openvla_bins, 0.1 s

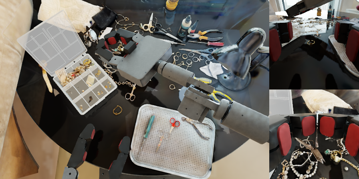R -131 -202 775, -73 -43 53, 64 -71 29, 2. L -89 155 630, 31 -84 45, 94 34 -3, 106. Camera 753, 3 -30 -95

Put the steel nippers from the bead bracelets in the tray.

131 129 126 128 128 128 0 128 128 128 128 128 128 254
